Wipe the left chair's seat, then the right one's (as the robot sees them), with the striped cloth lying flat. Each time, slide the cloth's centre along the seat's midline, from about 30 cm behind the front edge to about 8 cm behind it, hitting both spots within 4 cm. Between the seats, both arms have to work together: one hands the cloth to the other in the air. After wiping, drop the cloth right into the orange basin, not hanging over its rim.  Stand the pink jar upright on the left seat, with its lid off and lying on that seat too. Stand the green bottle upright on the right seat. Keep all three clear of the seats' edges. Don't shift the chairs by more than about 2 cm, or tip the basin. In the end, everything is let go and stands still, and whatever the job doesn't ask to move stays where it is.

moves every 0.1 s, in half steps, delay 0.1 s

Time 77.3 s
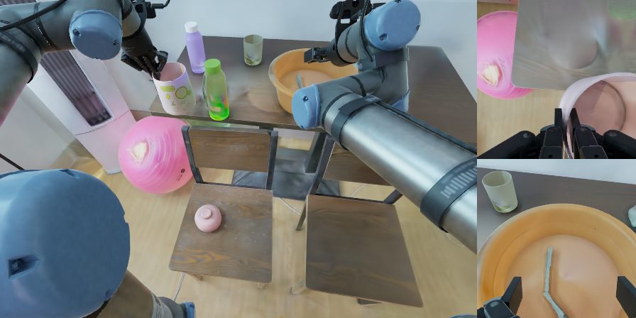C554 R558598408498564577600500503087 L434601397503595531600500490008

L581452288500508500493
L566472302500506500493
L553488325500506500493
L538500364
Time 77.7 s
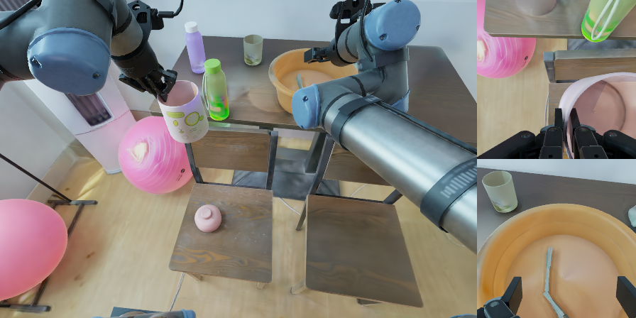C554 R558598408498564577600500503087 L448592360504595531599500486008

L523504415
L510504465
L502504492
hold
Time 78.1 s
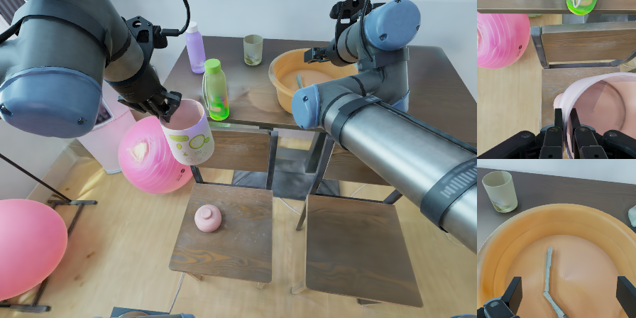C554 R558598408498564577600500503087 L452592345505595531599500484008

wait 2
L500508504
L505524514
L512546531500502500493
L519572543
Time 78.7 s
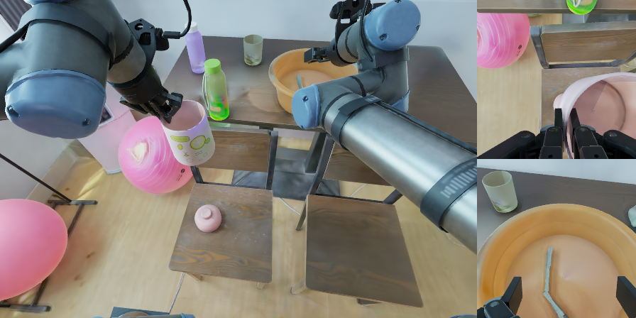C554 R558598408498564577600500503087 L452595347505595531599500484008

L527596554498504500493
L533618556
L541638555
L547652545500502500493
